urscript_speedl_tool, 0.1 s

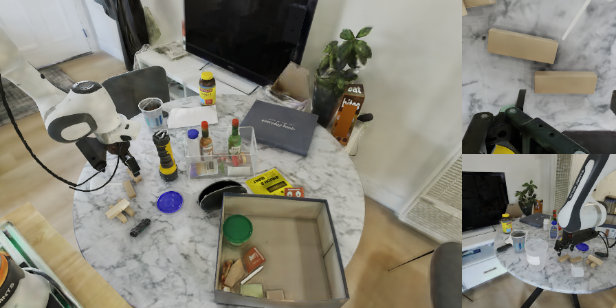R -346 697 616, 7 100 6, -68 0 73, 88. Camera 743, 1 71 71, 100 -2 0

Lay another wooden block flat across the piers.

speedl(in_tool([0.001, -0.001, 0.037, 0.00, 0.00, 0.00]), a=5)
rq_move(0)
